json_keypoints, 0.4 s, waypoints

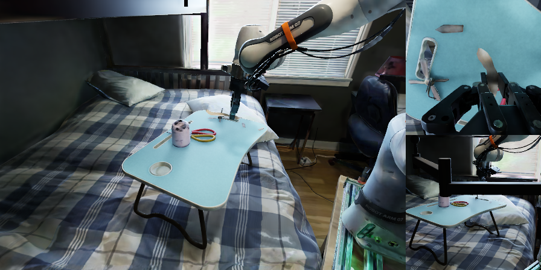R 557 -6 344, 11 6 -99, -55 84 -1, 23. Camera 144 684 734, 55 -65 -52, -77 -64 0
{"arm": {"points": [544.1, -12.6, 462.7, 568.7, -23.3, 343.8, 545.3, 12.2, 343.4]}}

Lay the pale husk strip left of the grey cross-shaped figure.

{"arm": {"points": [604.2, -6.9, 439.1, 610.0, -21.2, 319.7, 607.1, -1.4, 318.9]}}
